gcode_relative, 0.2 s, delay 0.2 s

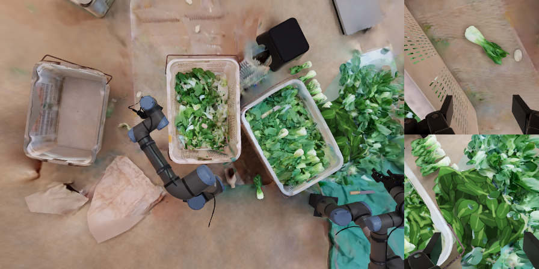R 376 -543 619, 50 1 -87, 1 -100 -1, 88. L 586 836 401, -1 1 -100, 37 93 1, 67. Camera 565 617 2193, -7 -6 -100, 13 -99 5

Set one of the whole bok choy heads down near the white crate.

T2 G91 G1 X-3.6 Y15.5 Z-53.7 A-0.6 B2.4 C10.9 S66.2
